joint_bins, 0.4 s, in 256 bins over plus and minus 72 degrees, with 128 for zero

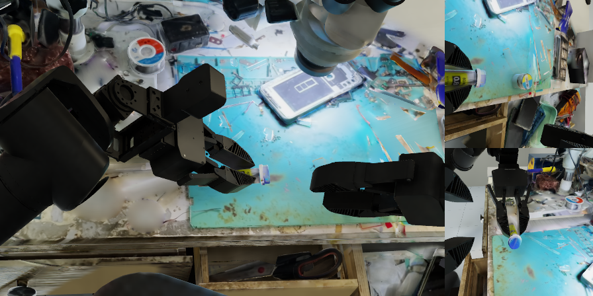R joints -67 -54 61 -83 -153 70 -23, 443 -103 160, 1 84 -55, 13 -55 -83, 44. L joints -30 24 -29 -113 2 59 -56, 490 -2 67, 25 -76 -60, -95 -32 1, 19. Camera 0 10 872, 54 3 -84, 26 -96 14

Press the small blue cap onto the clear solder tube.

128 126 127 128 128 130 129 117 114 122 113 137 121 144 130 0
